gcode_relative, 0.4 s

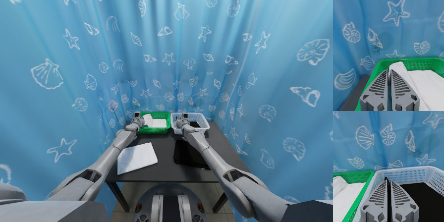R 644 -102 126, 94 4 -33, 0 -99 -11, 9. L 654 269 131, 94 7 -32, 4 -100 -9, 9. Base. Camera -117 24 656, 86 0 -50, 0 -100 0

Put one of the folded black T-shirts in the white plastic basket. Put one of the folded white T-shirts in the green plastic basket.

T1 G91 G1 X-0.2 Y14.7 Z-11.7 A0.2 B0.5 C0.2 S0.2
T2 G91 G1 X-1.9 Y15.8 Z-15.3 A0.4 B0.9 C0.0 S0.0
